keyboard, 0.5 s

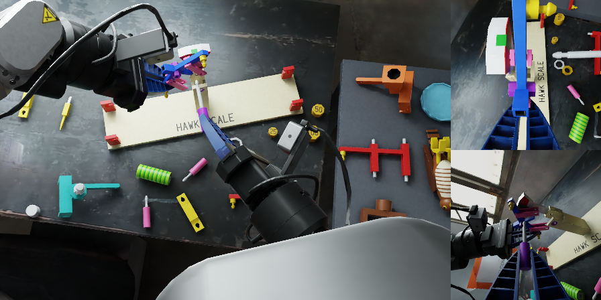R -29 684 247, -57 17 80, 38 92 7, 15. L -104 738 341, 59 80 13, 20 1 -98, 8. Camera 869, 0 96 29, 100 0 0

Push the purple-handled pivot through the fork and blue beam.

R> a6 r29 w3 x15 L> d1 r1 s12 x8
